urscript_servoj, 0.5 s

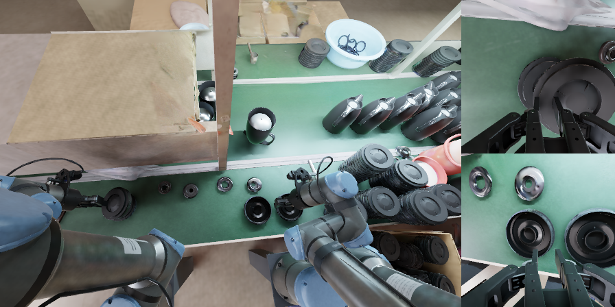R joints -78 -78 -158 -31 107 12, 252 -252 123, -1 30 -95, 0 -95 -30, 26. L joints -31 -103 -131 -52 81 60, 329 462 98, 0 -32 -95, 0 -95 32, 22. Camera 162 -2 896, 40 -9 -91, -10 -99 5
servoj([-1.3666, -1.3608, -2.7493, -0.5414, 1.8724, 0.2025]) # right
rq_move(179) # right
servoj([-0.5378, -1.8021, -2.2794, -0.9146, 1.4072, 1.0470]) # left
rq_move(191) # left

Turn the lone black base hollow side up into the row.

servoj([-1.4644, -1.3135, -2.7077, -0.6390, 2.0029, 0.1052]) # right
rq_move(178) # right
servoj([-0.4590, -1.9092, -2.0867, -1.3517, 1.2880, 1.1906]) # left
rq_move(255) # left
